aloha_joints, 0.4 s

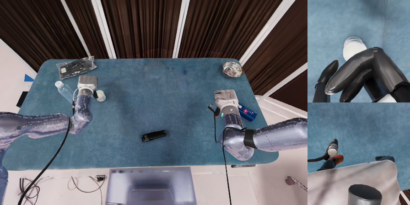R joints 69 -71 -1 -110 8 79 -52, 439 -319 130, 7 -1 -100, 97 -21 7, 73, tips 1 82 133, -7 143 150, -15 76 83, -32 81 78, -49 78 72. L joints -69 -87 -7 -64 -1 51 53, 574 295 88, 18 -13 -98, 98 14 16, 75, tips 9 79 133, 23 143 145, 24 81 83, 41 86 74, 58 82 68. Camera 146 -1 725, 48 -2 -88, -3 -100 1
[-1.205, -1.524, -0.123, -1.122, -0.026, 0.892, 0.921, 0.79, 0.009, 0.079, 0.133, 0.023, 0.143, 0.145, 0.024, 0.081, 0.083, 0.041, 0.086, 0.074, 0.058, 0.082, 0.068, 1.212, -1.234, -0.021, -1.927, 0.132, 1.384, -0.911, 0.77, 0.001, 0.082, 0.133, -0.007, 0.143, 0.150, -0.015, 0.076, 0.083, -0.032, 0.081, 0.078, -0.049, 0.078, 0.072]

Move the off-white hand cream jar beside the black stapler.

[-1.197, -1.581, -0.114, -1.068, 0.018, 0.901, 0.902, 0.86, 0.009, 0.079, 0.133, 0.023, 0.143, 0.145, 0.024, 0.081, 0.083, 0.041, 0.086, 0.074, 0.058, 0.082, 0.068, 1.212, -1.234, -0.021, -1.927, 0.132, 1.384, -0.911, 0.83, 0.001, 0.083, 0.132, -0.007, 0.142, 0.150, -0.015, 0.076, 0.083, -0.032, 0.081, 0.078, -0.049, 0.078, 0.072]
